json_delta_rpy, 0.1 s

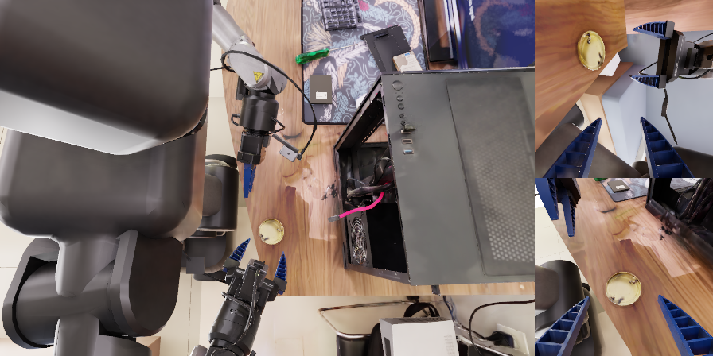R 168 -182 73, 31 76 -58, 93 -37 0, 87. L 127 -30 106, -17 -88 -43, -9 -42 90, 48. Camera 176 -172 812, 0 23 -97, 100 -2 0

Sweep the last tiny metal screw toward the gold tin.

{"done": true}
